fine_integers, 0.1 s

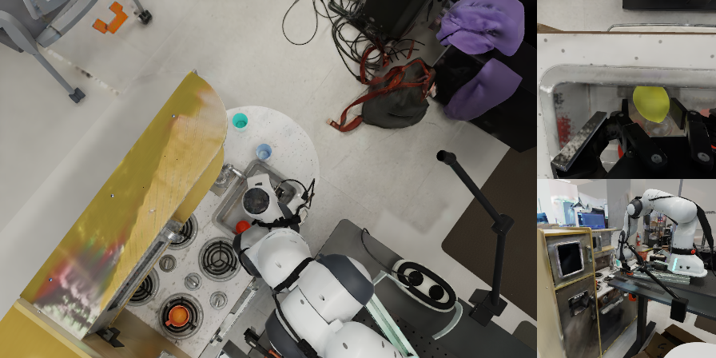R 537 -179 27, -8 -9 -99, -9 99 -8, 55. Camera 454 -63 1562, 10 -12 -99, -79 -62 0
53656,-17851,2658,1368,-30494,1347,5501

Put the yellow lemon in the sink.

54179,-18189,5321,1250,-31425,1172,5447
